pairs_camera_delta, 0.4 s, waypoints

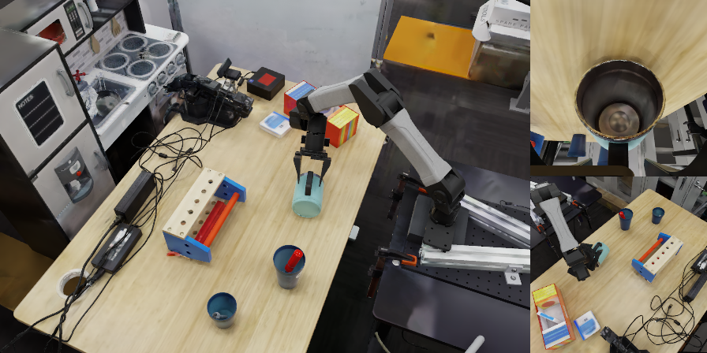R 132 14 1378, -11 98 20, 98 13 -11, 60. Camera 1178, -1 -64 -77

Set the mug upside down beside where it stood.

position x=-8 y=-29 z=-1 rotation rx=+32.4 ry=+5.9 rz=-1.7 grip=+2
